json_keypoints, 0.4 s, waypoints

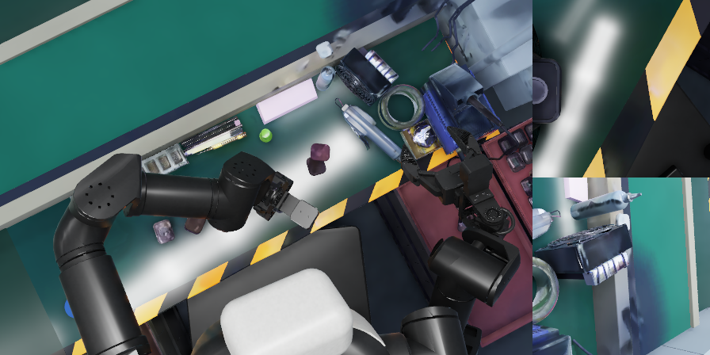R 377 -337 208, 78 22 -58, 27 -96 0, 92. L 275 -29 12, -16 -19 -97, -77 64 0, 51. Camera 263 4 1422, 5 -1 -100, -11 -99 0
{"right": {"points": [283.6, -363.1, 278.2, 362.4, -283.1, 207.9, 392.5, -391.4, 208.2]}, "left": {"points": [293.9, -6.7, 128.9, 247.9, -6.5, 12.6, 302.5, -51.5, 12.4]}}

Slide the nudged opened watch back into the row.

{"left": {"points": [294.4, -6.5, 128.2, 243.7, -2.1, 11.8, 307.9, -55.4, 11.7]}}
